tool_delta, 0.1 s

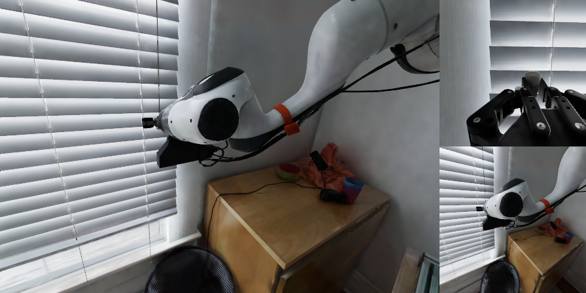R -174 145 576, -53 24 81, -84 2 -55, 21. Camera 487, 3 34 94, 100 -9 0

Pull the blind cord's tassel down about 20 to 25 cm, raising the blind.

R513495498500503502486
